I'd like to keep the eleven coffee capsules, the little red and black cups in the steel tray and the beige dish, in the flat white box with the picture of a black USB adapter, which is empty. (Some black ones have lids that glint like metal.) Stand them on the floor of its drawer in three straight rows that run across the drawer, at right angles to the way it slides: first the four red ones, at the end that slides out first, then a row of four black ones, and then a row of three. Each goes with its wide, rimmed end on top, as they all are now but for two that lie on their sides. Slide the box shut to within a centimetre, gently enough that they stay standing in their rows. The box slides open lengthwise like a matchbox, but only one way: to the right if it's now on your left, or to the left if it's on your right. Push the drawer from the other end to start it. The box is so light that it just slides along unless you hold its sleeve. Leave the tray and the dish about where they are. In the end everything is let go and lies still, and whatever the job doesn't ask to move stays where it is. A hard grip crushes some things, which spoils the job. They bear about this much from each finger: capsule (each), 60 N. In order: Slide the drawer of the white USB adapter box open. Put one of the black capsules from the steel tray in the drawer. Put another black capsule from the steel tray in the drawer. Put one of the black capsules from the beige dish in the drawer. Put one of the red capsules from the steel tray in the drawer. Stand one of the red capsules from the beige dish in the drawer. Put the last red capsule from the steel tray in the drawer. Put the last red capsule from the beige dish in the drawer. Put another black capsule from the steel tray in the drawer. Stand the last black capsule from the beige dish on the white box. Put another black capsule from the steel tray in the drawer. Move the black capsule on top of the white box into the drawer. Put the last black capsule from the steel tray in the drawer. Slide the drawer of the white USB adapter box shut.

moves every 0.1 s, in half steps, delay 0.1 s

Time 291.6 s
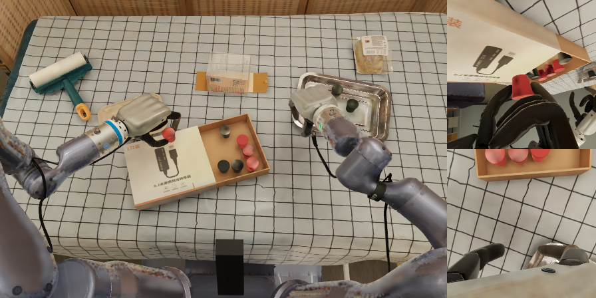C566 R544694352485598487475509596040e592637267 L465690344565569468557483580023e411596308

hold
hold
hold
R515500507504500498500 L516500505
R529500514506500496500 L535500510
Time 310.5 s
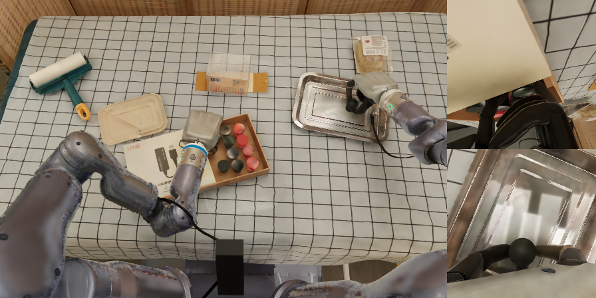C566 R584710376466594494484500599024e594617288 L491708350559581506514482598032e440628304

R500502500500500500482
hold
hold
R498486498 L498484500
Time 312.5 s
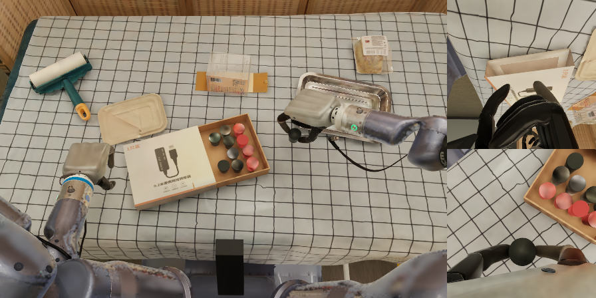C566 R539690343477594474424500565024e603594288 L432691320554584508487499599032e399609293

L492500497
hold
hold
hold
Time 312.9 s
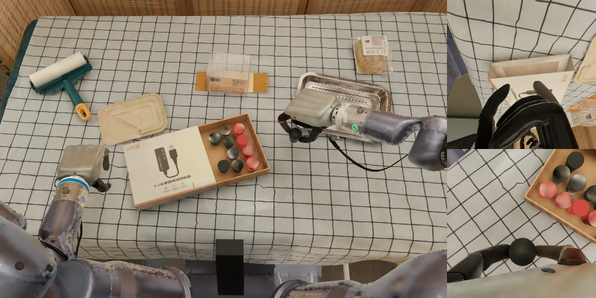C566 R540690344477594474424500565024e603594288 L430691319554584508485500599032e398608293

R482500499
R464500498
R419500491
R391500491498502500490
R365496485494504504490
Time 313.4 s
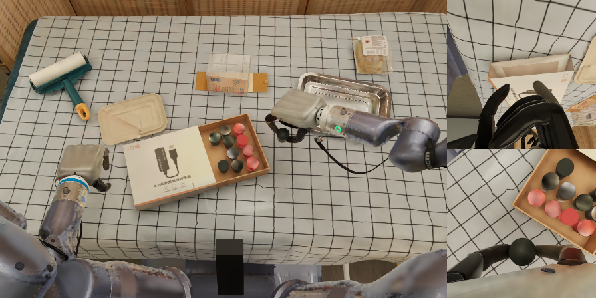C566 R526691343480595476423500564024e600607285 L430691319554584508485500599033e398608293

R363496487494506506490
R373502492496506502490
R381508494
R421534493
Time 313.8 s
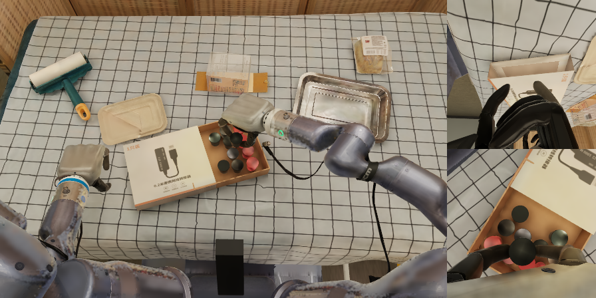C566 R502691341477594474425500567024e590632278 L430691319554584508485500599033e398608293

R464560496
R492570499
R494560498
R496544498e497498508
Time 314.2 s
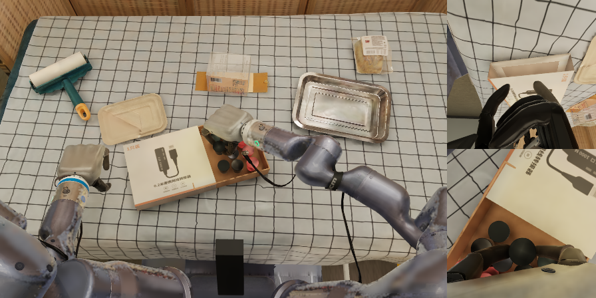C566 R495702341478594474425501566024e580639278 L430691319554584508485500599033e398608293

R496532498e499494510
R500514502504498500522
R500504500502500500522
R498500498500500500516
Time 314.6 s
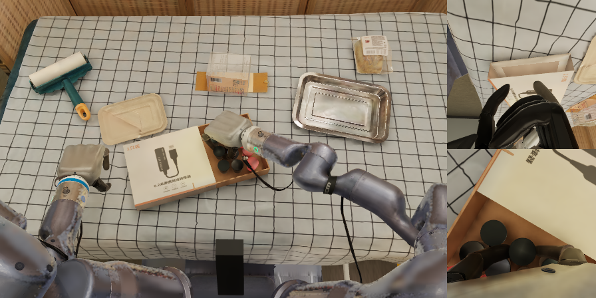C566 R494708341477594474425500567032e579639278 L430691319554584508485500599033e398608293

R498500498500500500505
hold
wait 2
R500484500
R500468500
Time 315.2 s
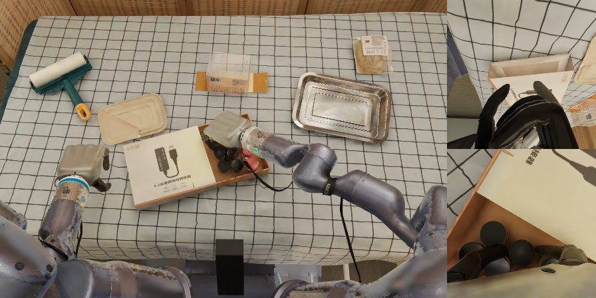C566 R494707340477594474425500567033e580639278 L430691319554584508485500599033e398608293

R506438504
R516416505e538462522
R563438516489510509500e570434523
R610474527481516513500
